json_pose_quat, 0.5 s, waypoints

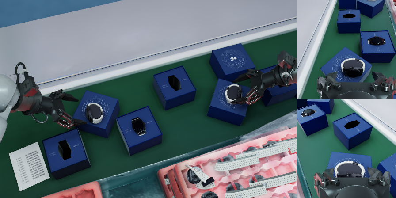R 567 -518 101, 33 56 -76, 86 -51 0, 88. L 637 4 139, 6 -65 -76, -100 -9 0, 89. Camera 99 -49 1036, 49 -16 -86, -32 -95 0
{"right": {"position": [0.567, -0.518, 0.101], "rotation": [0.170, -0.815, -0.465, -0.301], "gripper": 0.088}, "left": {"position": [0.637, 0.004, 0.139], "rotation": [0.235, 0.691, -0.633, 0.258], "gripper": 0.089}}

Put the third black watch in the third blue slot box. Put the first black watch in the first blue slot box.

{"right": {"position": [0.564, -0.522, 0.094], "rotation": [0.171, -0.817, -0.461, -0.301], "gripper": 0.089}, "left": {"position": [0.636, 0.002, 0.136], "rotation": [0.236, 0.691, -0.633, 0.256]}}
